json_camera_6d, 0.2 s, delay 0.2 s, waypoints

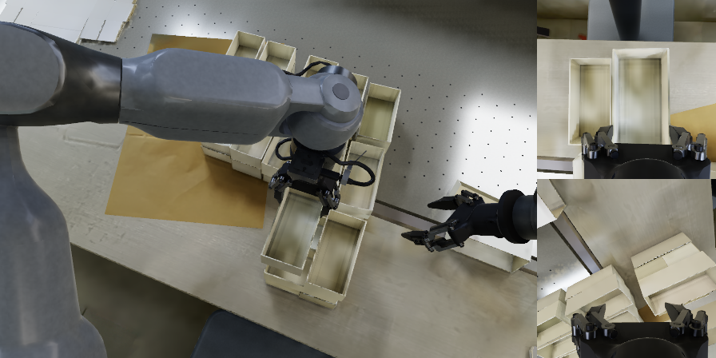R 266 73 780, -47 9 88, -69 58 -43, 86. L 60 54 808, -4 53 85, -94 -30 15, 77. Camera 967, 0 -43 -90
{"right": {"position": [0.266, 0.073, 0.780], "rotation": [0.544, 0.812, 0.209, -0.694, 0.576, -0.431], "gripper": 0.086}, "left": {"position": [0.060, 0.054, 0.808], "rotation": [-0.336, 0.794, -0.507, -0.941, -0.304, 0.148], "gripper": 0.077}}

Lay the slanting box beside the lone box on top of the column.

{"right": {"position": [0.289, 0.068, 0.802], "rotation": [0.702, 0.700, 0.133, -0.672, 0.712, -0.201], "gripper": 0.079}, "left": {"position": [0.058, 0.058, 0.811], "rotation": [-0.342, 0.796, -0.500, -0.939, -0.307, 0.154], "gripper": 0.073}}
